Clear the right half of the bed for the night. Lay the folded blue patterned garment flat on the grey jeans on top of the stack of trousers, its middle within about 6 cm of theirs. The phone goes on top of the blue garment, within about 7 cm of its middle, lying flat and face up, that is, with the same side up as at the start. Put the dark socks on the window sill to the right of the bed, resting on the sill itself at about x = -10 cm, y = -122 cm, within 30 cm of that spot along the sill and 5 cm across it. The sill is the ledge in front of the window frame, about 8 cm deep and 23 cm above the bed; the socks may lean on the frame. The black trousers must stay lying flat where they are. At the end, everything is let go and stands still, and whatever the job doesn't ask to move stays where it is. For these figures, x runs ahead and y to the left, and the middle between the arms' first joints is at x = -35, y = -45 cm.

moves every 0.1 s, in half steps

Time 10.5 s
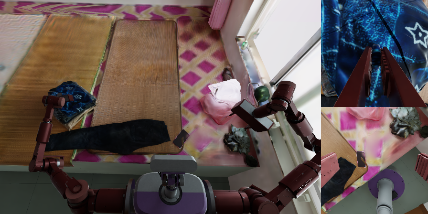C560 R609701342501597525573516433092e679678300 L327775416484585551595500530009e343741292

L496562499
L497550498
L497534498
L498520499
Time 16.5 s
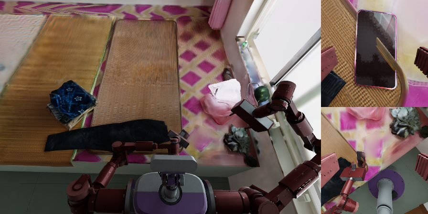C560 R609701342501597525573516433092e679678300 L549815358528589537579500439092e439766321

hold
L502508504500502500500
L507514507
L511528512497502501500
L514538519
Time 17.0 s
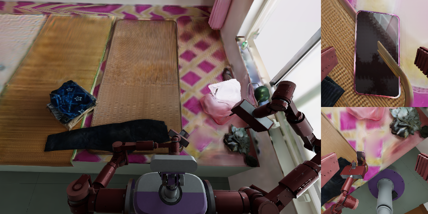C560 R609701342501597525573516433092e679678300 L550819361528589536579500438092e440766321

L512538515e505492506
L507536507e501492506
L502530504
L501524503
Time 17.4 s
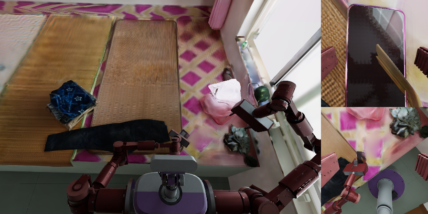C560 R609701342501597525573516433092e679678300 L552825362529589536578500437092e441766321

L500516500
L500510500
L500506500
Le497492508
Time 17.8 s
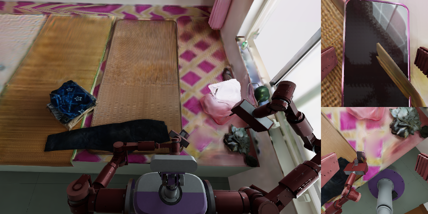C560 R609701342501597525573516433092e679678300 L552828362529589535578500438092e441766321

Le497492508
hold
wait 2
L500502500
L500504500
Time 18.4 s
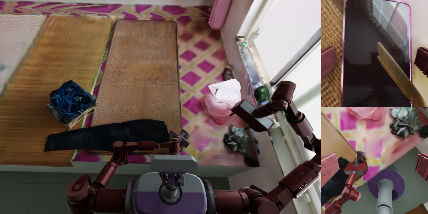C560 R609701342501597525573516433092e679678300 L552828362528589535578500438092e440766321

L500504500
L500504500
L500504500
L498506499e496490509
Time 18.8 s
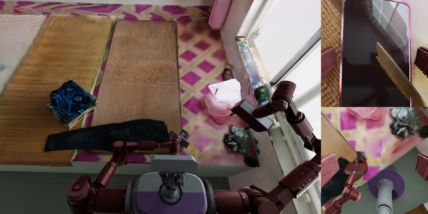C560 R609701342501597525573516433092e679678300 L552829362529589536578500437092e440766321

L500506500e496488509
L500500500
L500500500
hold
hold
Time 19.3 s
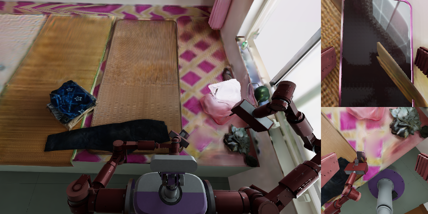C560 R609701342501597525573516433092e679678300 L552829362529589536578500437092e440764322

L500500500500500500460
L500500500500500500460
L500502500500500500460
L500500500500500500460
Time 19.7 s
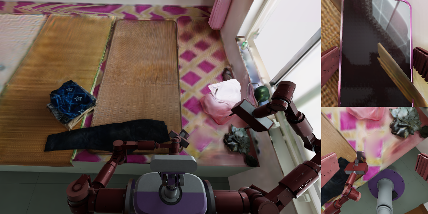C560 R609701342501597525573516433092e680678300 L552829362529589536578500437083e440764322

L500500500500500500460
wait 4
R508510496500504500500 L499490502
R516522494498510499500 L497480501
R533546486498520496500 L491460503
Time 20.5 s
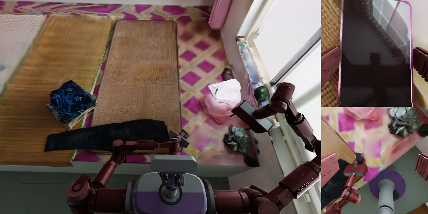C560 R610703341502597525570516431092e681679299 L552828362528589535578500438083e440764323

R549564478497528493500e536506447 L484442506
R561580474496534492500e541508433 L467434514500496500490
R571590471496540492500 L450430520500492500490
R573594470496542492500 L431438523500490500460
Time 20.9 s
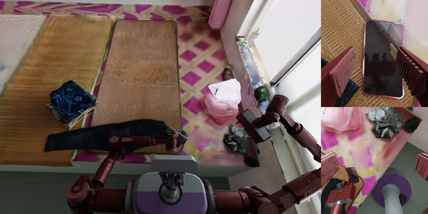C560 R625723335515597519547510412092e689683287 L543812365527589536581499441041e433760327

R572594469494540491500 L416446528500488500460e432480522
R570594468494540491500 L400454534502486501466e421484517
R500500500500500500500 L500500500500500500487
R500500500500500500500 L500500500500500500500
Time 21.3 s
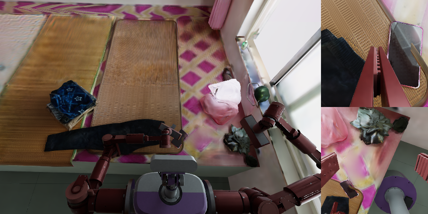C560 R633733332521597514534506406092e693688281 L532807369524589538584500446000e425757330

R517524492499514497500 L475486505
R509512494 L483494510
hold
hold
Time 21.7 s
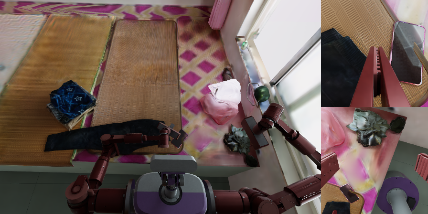C560 R635736331523596513528506404092e694689280 L530805369524589539584500446000e423757330

hold
L505502496500502500540
L509506494500502500540
L518510488500504500540
L530514481500506500540
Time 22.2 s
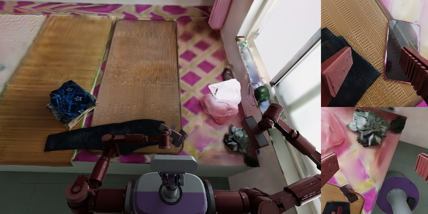C560 R635736331523596513528506404092e694689280 L532806367525589538583500445055e424758330

L536518476500506500537
L540520474500508500517
L541522472500508500500
L541520472500508500500
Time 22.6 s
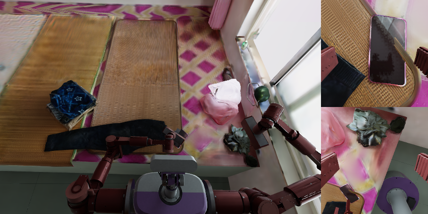C560 R635736331523596513528506404092e694689280 L541811361528589536580500440092e431759328

L533516479500506500500
L527514482501506498500
L518510488
L510506492
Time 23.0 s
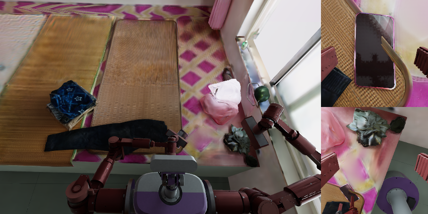C560 R635736331523596513528506404092e694689280 L546814358529589536578499437092e434760327

L504502498
Le502492504
Le501492506
hold
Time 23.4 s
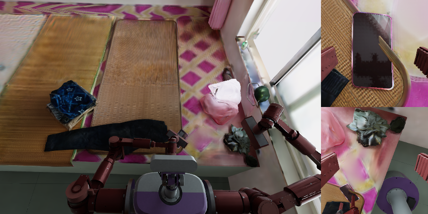C560 R635736331523596513528506404092e694689280 L547814357530589535578499437092e435759327

hold
hold
L502506504
L504514508
L504528515501498503500
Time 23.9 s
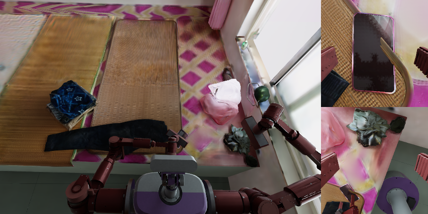C560 R635736331523596513528506404092e694689280 L547816359529589536578500438092e435760327

L505540521
L506540516
L503536509
L501530503
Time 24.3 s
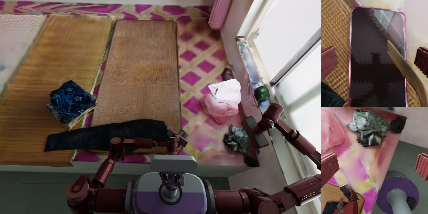C560 R635736331523596513528506404092e694689280 L548824362528589536579500438092e436761326

L500526500
L500516500
L500510500e501492506
L500504500e501492506
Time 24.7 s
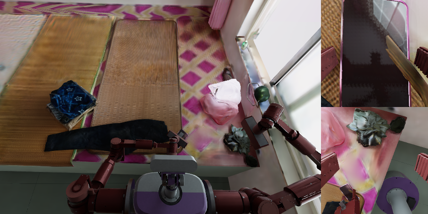C560 R635736331523596513528506404092e694689280 L549828361528589536578500437092e436762325

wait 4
L500502500
L500504500
L500506500
L500506500
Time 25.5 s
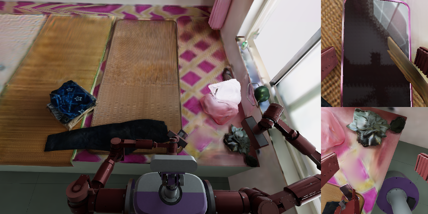C560 R635736331523596513528506404092e694689280 L549828362528589536578500438092e436762325

L500504500
L500504500
L500506500
L500506500
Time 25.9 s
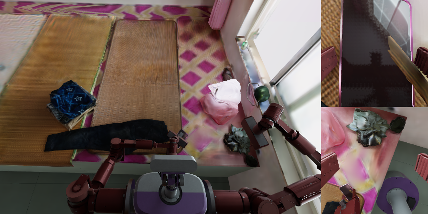C560 R635736331523596513528506404092e694689280 L549829362528589536578500437092e436762325

L500504500
L500500500
hold
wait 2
L500502500500500500460
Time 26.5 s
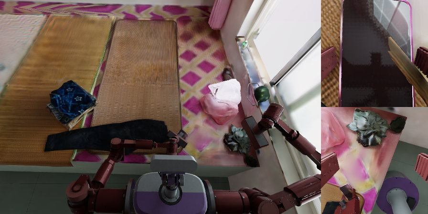C560 R635736331523596513528506404092e694689280 L549829362528589536578501437087e436762325

L500502500500500500460
L500500500500500500460
L500500500500500500460
L501500498500500500460
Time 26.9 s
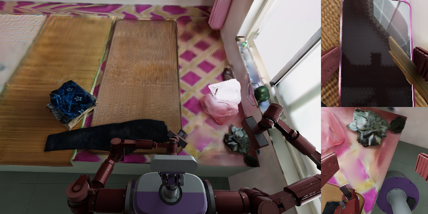C560 R635736331523596513528506404092e694689280 L549829362528589537578501437083e436762325

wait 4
R508510498500504500500 L498492499
R516520494500508500500 L497482501
R532542485498518496500 L489460505
R546562478497526493500 L484442506
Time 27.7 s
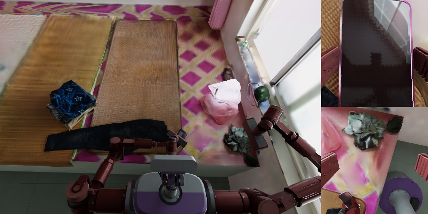C560 R640742329526596510519505402092e695691276 L547824362528589536578500438083e435760327

R558578474497532493500e517512451 L468434512500496500490
R566588470495538494500e516512448 L452430518500492500490
R568590471495538494500 L433438524500490500490
R566590470496538492500 L418444529500488500490
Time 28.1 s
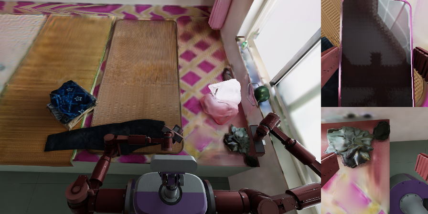C560 R654761323532595499491502400092e699695266 L535810366526589537582500442083e425756330

R565592472496534492500 L402452535500486500490
R565594476496528495500 L392458538500484500490
R565594479496524495500 L385460541500482500490
R564594481496520495500 L384460540501484498490
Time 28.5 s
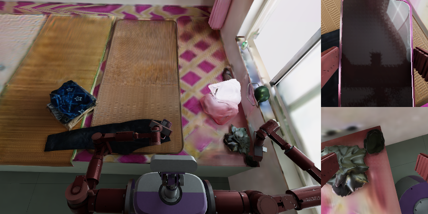C560 R668781318535593490471500404092e700699259 L512801374522589540588500452083e408754331

R562594484497514498500 L385460538500484500490
R561594488498510499500 L385460538502482501490
R549578492498506499500 L385460538502482501490
R538562494 L385462538500484500490
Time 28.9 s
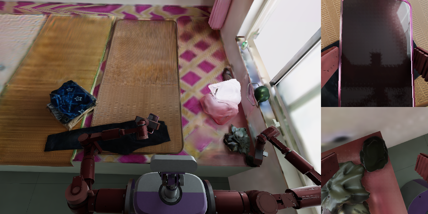C560 R680800316535593487465500406092e701700255 L487793382516589542593500464083e391751328

R526542498 L384462540500484500490
R517526497 L384464540500482500490
R507512497 L385466538500482500490e439496468
L383468537500484500490e443498466
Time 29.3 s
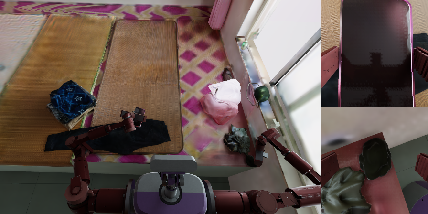C560 R682804316535593486465500406092e701701255 L462784390511589544597500476083e376748323

L383472537500482500490
Re499490504 L385472538500482500490
Re499490504 L382474538500482500490
R502496504 L382476538500482500490
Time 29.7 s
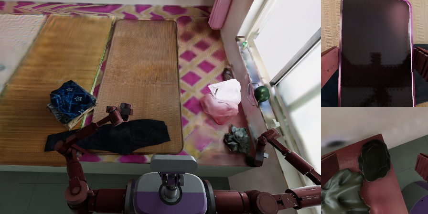C560 R683804316535592486465499406092e701700255 L437779398505589545599500489083e364745316

R500500500 L382480538500484500490
L382482538500482500490
L380484537502482501490
L380484537503482499490
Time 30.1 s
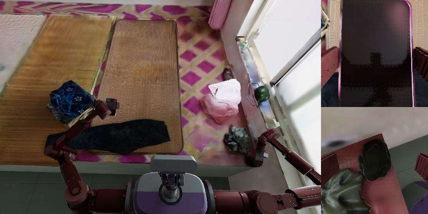C560 R683804316535592486465499406092e701700255 L411776406499589545600501502083e356741310

L380488537501482498490
L382490538500482500490
L380492537500482500490
L380492537500484500490
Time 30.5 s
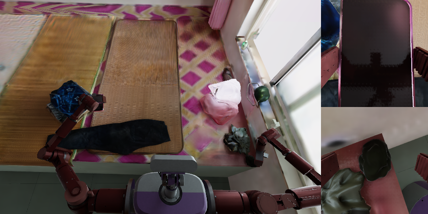C560 R683804316535592486465499406092e701700255 L385774415493589545599500515083e351738306

L380494537500482500490e495494497
L379496539500482500490e501494503
L382498538500482500490
L384496540500482500490
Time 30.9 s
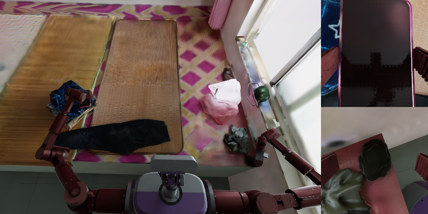C560 R683804316535592486465499406092e701700255 L358774423486589543596501529083e350736307

L382496538500482500490
L382496538501482498490
L390500537501484498490
L400504534500486500490
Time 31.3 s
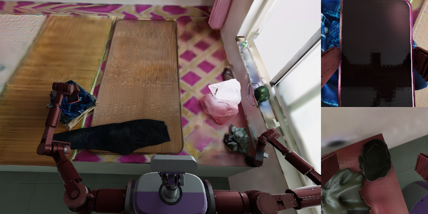C560 R683804316535592486465499406092e701700255 L335774430482589541592500540083e353731311

L422514527502488501490
L442524521502490501490
L462538513
L480546508
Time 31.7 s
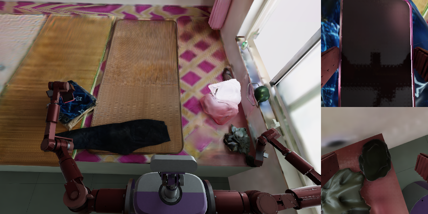C560 R683804316535592486465499406092e701699255 L321780435478589541589501546083e357730316

L491544503
Re499490504 L496536502
Re499488504 L499524502
L500514500
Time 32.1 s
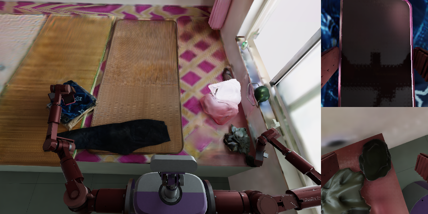C560 R683804316535592486465500406092e701698256 L320788435479589540589501546083e358732317

L500506500
hold
hold
hold
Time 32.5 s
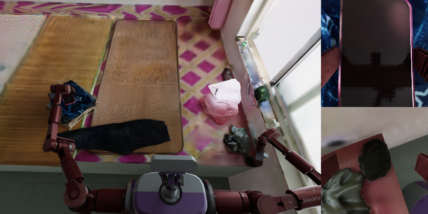C560 R683804316535592486465499406092e701698256 L320788435479589540589501546083e358732317

hold
hold
L500502500
L500504500
L500506500
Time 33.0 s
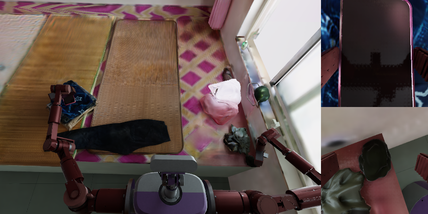C560 R683804316535592486465499406092e701698256 L320788435478589541589501546083e358732317

L500506500
L500500500
L500500500
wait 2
L500500500500500500514
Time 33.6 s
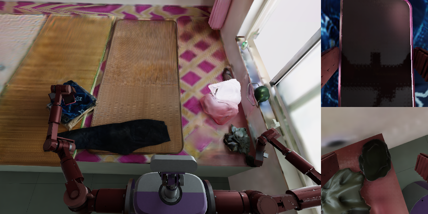C560 R683804316535592486465499406092e701698256 L320788435478589541589501545085e358732317

L500500500500500500510
L500500500500500500506
hold
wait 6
L501492498
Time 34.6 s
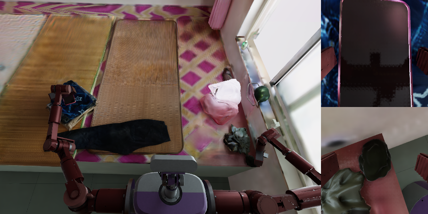C560 R683804316535592486465499406092e701698256 L320788436478589541589501545094e358732316

L502484497
L504466491
L507448483
L514438469
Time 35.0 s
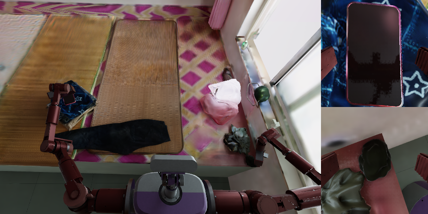C560 R683804316535592486465499406092e701698256 L322782433479589541589501545094e356731315

L520432456
L528436441
L532438432
L527452439
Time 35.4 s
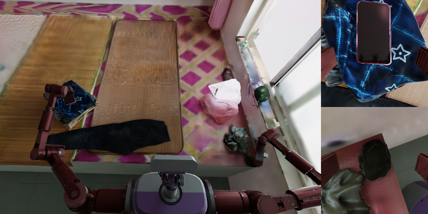C560 R683804316535592486465499406092e701698256 L329766420479589541589501545094e347730304

L524460451
L515474467
L506486480
L504494491
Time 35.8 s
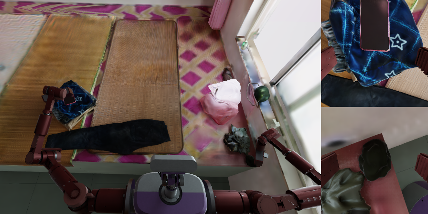C560 R683804316535592486465499406092e701698256 L332761414478589541589501545094e343730300

hold
hold
hold
R502510501
R502520501
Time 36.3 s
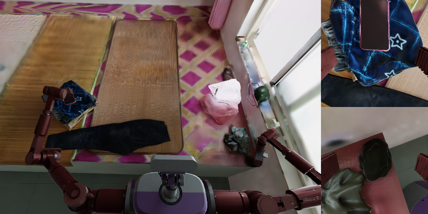C560 R683806316535593486465500406092e701698257 L332761414478589541589501545094e343730299

R504538501
R506554502500502500500
R504558501
R504558501
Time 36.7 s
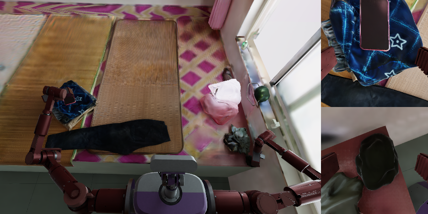C560 R684817317535593486464500407092e700699262 L332761414478589541589501545094e343730299

R503552499
R501544498
R501536498
R501532498
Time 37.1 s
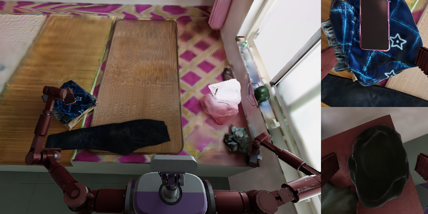C560 R684826317535593486464500407092e699700267 L332761414478589541589501545094e343730299

R498522499
R498512499
R500504500
hold
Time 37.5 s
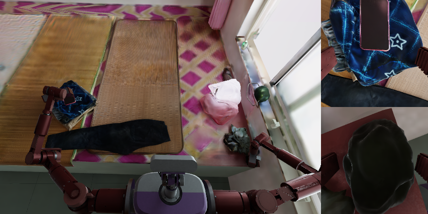C560 R684828316535593486464500407092e699701269 L332761414478589541589501545094e343730299

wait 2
R500504500
R500506500
R500504500
R501502498
